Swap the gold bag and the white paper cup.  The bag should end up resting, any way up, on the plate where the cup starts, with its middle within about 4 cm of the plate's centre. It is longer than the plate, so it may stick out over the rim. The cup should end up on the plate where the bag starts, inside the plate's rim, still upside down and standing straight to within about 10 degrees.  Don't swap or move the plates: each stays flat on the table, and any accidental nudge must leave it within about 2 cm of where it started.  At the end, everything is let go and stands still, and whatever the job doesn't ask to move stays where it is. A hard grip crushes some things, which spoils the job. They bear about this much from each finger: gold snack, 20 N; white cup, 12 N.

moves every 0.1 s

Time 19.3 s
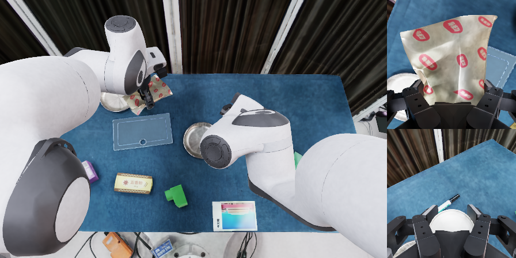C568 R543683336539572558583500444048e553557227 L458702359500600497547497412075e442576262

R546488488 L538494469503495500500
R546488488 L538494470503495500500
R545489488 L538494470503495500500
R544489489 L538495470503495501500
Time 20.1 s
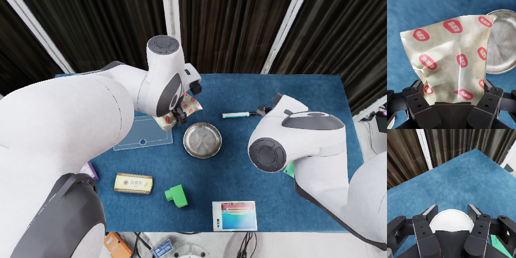C568 R567678333539571558583501444048e557555220 L485701343501600496553497415075e450571254

R501497493 L536495472504496501500
R501498494 L536497472504496501500
R501498494 L536498473504496501500
R501498494 L535503474504497501500
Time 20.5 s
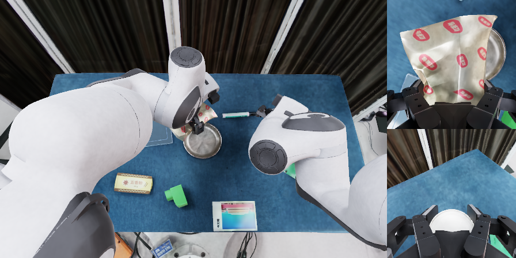C568 R567678333539571559583500445048e556555220 L496701336500600497555497417075e453570252

R501498496 L534507474503497501500
R501498498 L528517478503497500500
L522525483504497500500
L513525491504498500500
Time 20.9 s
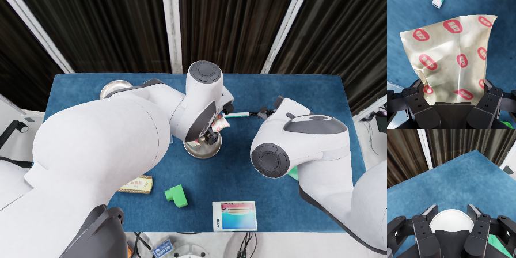C568 R567677331539571559584500445048e556555218 L506705328500600497557497418075e457571251

R498501501 L506527496503498500500
R498501501 L502525500503498500500
R499501501 L501523502503499500500
L501520503503499500500
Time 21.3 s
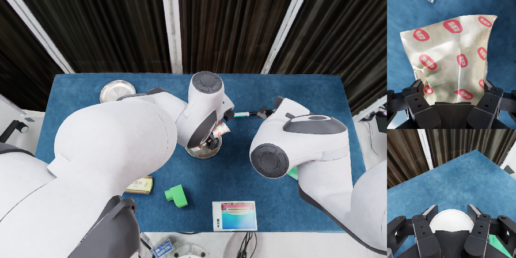C568 R567677331539571559584501445048e556555218 L507713327500600497557497418075e459574254

L501516503503499500500
L502513504504499500500
L502511505504499500500
L502511505504499500500
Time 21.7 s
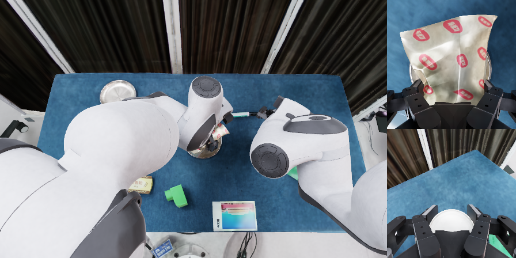C568 R567677331539571559584501445048e556555218 L507716327500600497557497418075e460576255

L502511504503499500500
L502511504503499500500
L502509505503499500500
L502506505503499500500
